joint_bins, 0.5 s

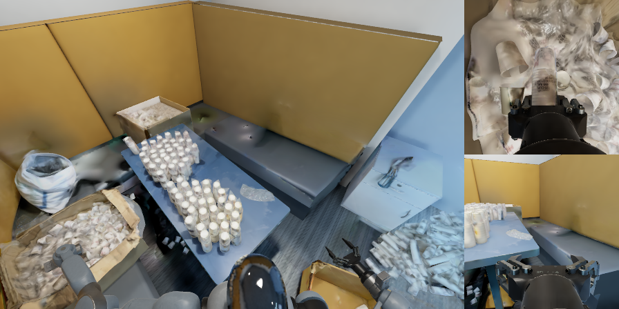R joints -94 71 101 116 27 -28 -75, 296 -457 141, 89 37 -28, 38 -92 0, 103. L joints 45 -20 -28 -31 -141 12 -53, 274 950 -105, 14 42 -90, 79 49 36, 51. Camera -43 57 1143, 68 -1 -73, 0 -100 0

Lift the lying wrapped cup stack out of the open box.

128 128 128 128 128 128 128 255 253 141 16 63 100 104 118 83
